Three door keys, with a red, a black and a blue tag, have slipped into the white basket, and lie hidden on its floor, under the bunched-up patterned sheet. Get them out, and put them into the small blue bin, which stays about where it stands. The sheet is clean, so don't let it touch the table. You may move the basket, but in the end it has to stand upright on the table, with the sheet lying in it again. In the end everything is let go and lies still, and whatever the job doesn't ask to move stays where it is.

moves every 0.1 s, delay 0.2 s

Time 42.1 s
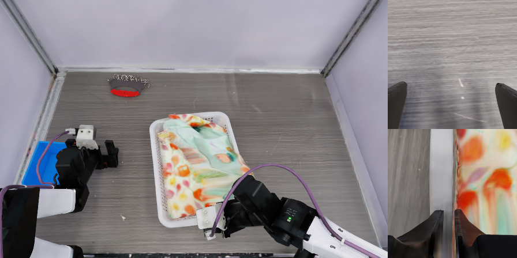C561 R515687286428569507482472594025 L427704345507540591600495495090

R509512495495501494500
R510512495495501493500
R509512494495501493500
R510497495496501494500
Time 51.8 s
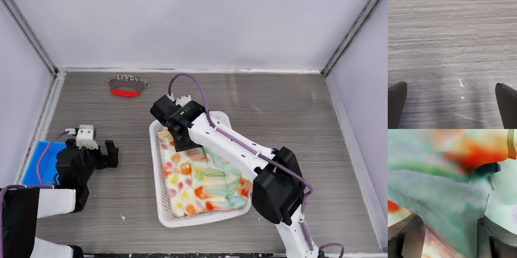C561 R503688342511589543596480518044 L427704345507540591600495495090

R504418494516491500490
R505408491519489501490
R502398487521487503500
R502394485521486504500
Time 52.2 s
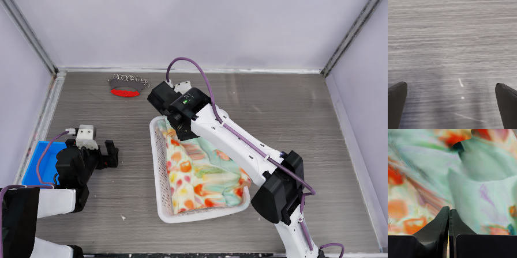C561 R504674345511585551595476519001 L427704345507540591600495495090

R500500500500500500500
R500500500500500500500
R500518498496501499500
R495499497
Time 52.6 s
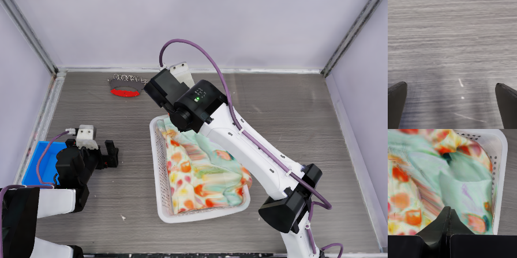C561 R504657345506578563594474523000 L427704345507540591600495495090

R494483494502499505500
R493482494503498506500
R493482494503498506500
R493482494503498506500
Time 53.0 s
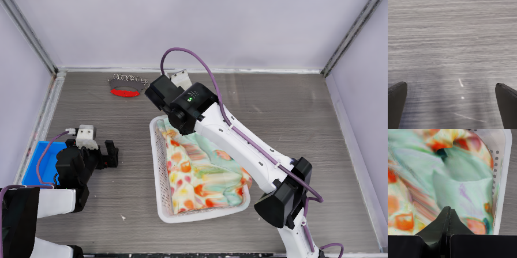C561 R505664346512580559593470522000 L427704345507540591600495495090

R490493494500500507520
R486504494497501509520
R483520495493503510540
R480534497489505511526
R481542497488505509536
R482548499487505508520
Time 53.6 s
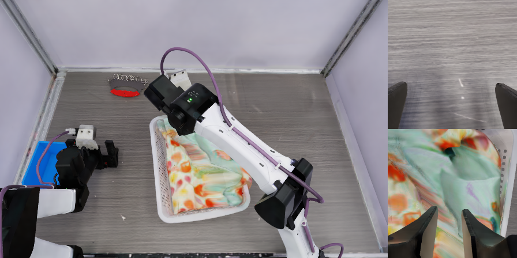C561 R503664345508581558595476521034 L427704345507540591600495495090

R486540499489504505514
R491528500492503504500
R494517500495502503500
R495511500496502503500
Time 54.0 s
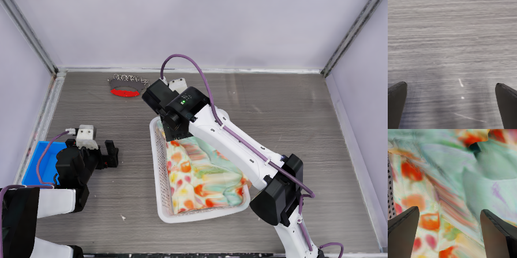C561 R499673344505586551596482520062 L427704345507540591600495495090

R496511500497501502500
R497510500497501502500
R498510501
R499509501
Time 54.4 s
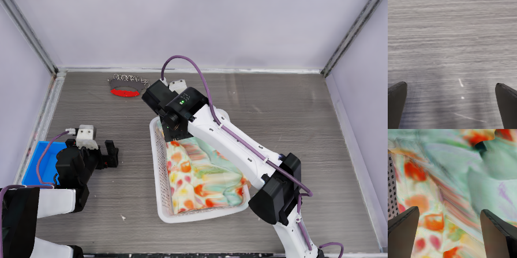C561 R498674343504587550597485519062 L427704345507540591600495495090

R500509500
R501506499
R501502499
hold
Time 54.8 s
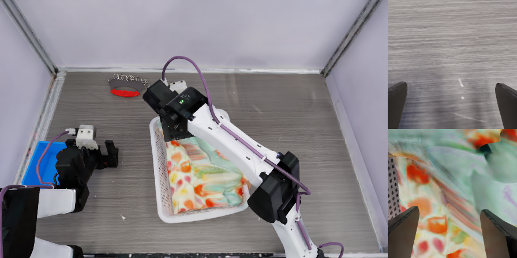C561 R497676344503588548597486519062 L427704345507540591600495495090

R500497500
R500497500
R500497500
R500498500
R500498500
R500498500
R501498500
R501498500
R501498500
R501498500
R501498500
R501498500
R501498500
R504507502500501498500
R509516505499502496500
R511523506499502495500
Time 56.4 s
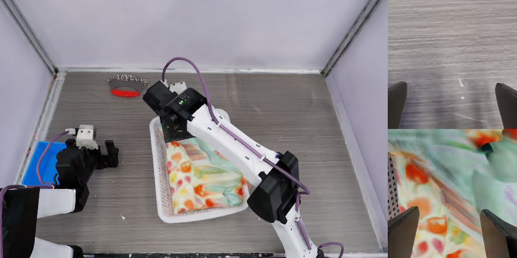C561 R497677344504588547597486519062 L427704345507540591600495495090

R512525508499502495500
R510525508500502496500
R507522507
R503515506
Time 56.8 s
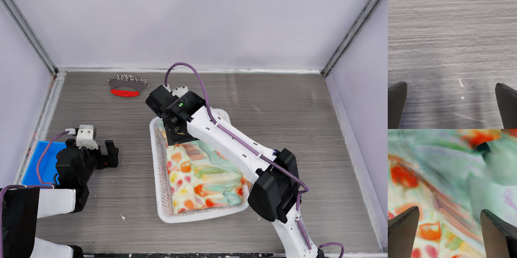C561 R500683344508589545597483518062 L427704345507540591600495495090

R501507505
R500499506
R500498505
R501498504
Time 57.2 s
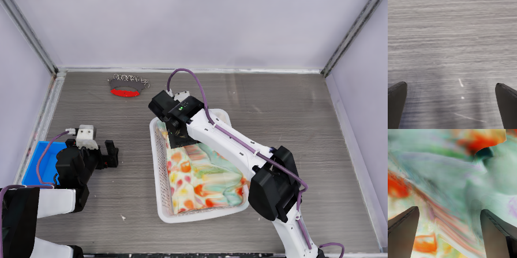C561 R501688344510589544597481517062 L427704345507540591600495495090

R502497504
R502497503
R502498502
R501498501
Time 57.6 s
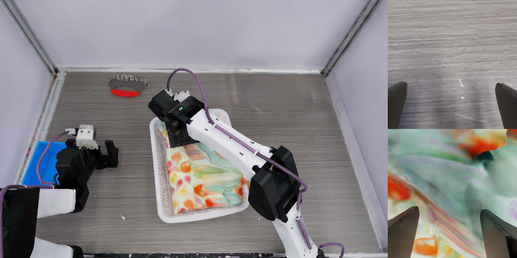C561 R501688345510589545597481517062 L427704345507540591600495495090

hold
hold
hold
hold
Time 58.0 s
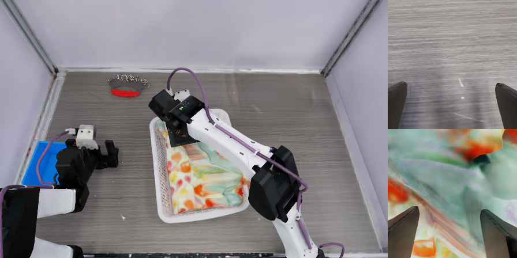C561 R502688345510589545597481517062 L427704345507540591600495495090

R500503500
R500507500
R501513500
R501515500
